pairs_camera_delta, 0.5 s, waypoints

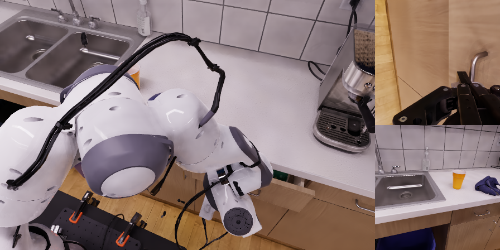R 184 253 926, 19 8 98, 28 -96 2, 0. Camera 942, 0 -64 -77

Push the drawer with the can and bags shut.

position x=+31 y=-49 z=+50 rotation rx=+6.2 ry=+2.3 rz=-2.0 grip=-1
